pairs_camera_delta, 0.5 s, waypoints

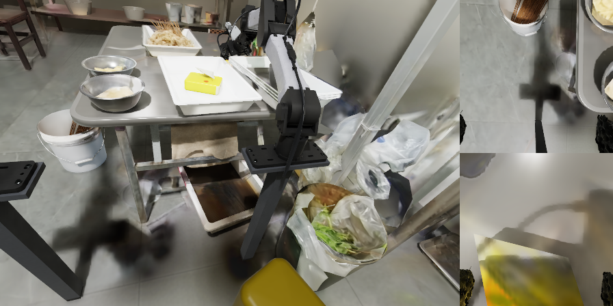R 3 -467 1006, -42 7 90, 82 -41 41, 94. L -531 -344 343, -23 39 89, 95 -10 29, 94. Camera 342, 13 -75 -64

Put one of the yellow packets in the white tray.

R: position x=-7 y=+10 z=+14 rotation rx=-0.3 ry=+0.0 rz=+0.1
